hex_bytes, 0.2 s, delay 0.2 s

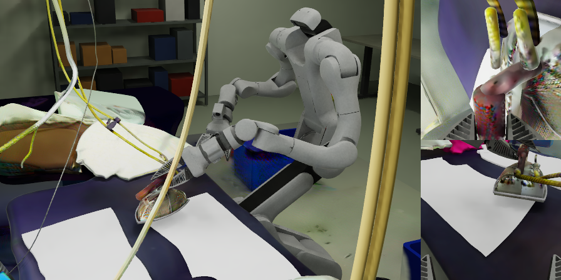R 3 716 1777, -23 50 -84, -97 0 26, 118. L -170 689 1481, -85 52 -8, 52 80 -30, 31. Camera 826, 0 34 94, 100 0 0

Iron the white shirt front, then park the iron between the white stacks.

80080080080080080000E8AE75A87C82F88E860FFF
